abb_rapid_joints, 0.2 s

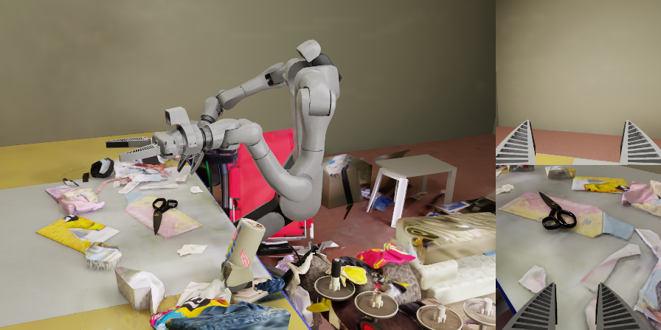R joints -119 -84 12 -107 51 -11 41, 201 -246 65, 38 65 -66, 87 -50 0, 54. L joints 82 0 -21 -147 2 59 3, 341 483 398, 90 43 0, 43 -90 0, 119. Base. Camera 89 1746 810, -7 -94 -34, -100 8 0
T_ROB_R: MoveAbsJ [-119.0,-84.4,12.0,-106.6,50.6,-10.9,41.0], vmax, fine, tool0;
T_ROB_R: g_MoveTo 54.2;
T_ROB_L: MoveAbsJ [82.3,-0.2,-21.0,-147.3,2.1,58.9,2.5], vmax, fine, tool0;
T_ROB_L: g_MoveTo 118.8;
Set_base [0.0,0.0,0.0];

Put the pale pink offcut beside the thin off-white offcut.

T_ROB_R: MoveAbsJ [-115.8,-80.0,10.2,-100.0,46.8,-8.5,47.4], vmax, fine, tool0;
T_ROB_R: g_MoveTo 53.6;
